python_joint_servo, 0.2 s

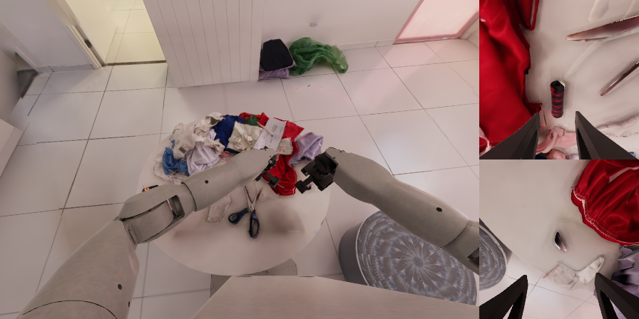R joints -22 -47 53 99 48 -8 78, 467 -236 130, 5 -9 -100, 82 57 -1, 65. L joints 38 18 -75 -71 -54 15 74, 534 4 57, 13 15 -98, -74 67 0, 35. Torso joints -226. Base. Head 0 62. Camera 162 60 894, 47 2 -88, 0 -100 -2
right.servo_j([-0.383, -0.817, 0.928, 1.719, 0.844, -0.137, 1.367])
right.gripper.move(0.065)
left.servo_j([0.668, 0.314, -1.309, -1.238, -0.942, 0.262, 1.292])
left.gripper.move(0.035)
torso.move(-0.226)
base.move(0.000, 0.000, 0.000)
head.move(0.000, 1.081)

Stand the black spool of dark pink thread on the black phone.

right.servo_j([-0.387, -0.820, 0.941, 1.720, 0.832, -0.137, 1.358])
right.gripper.move(0.066)
left.gripper.move(0.036)
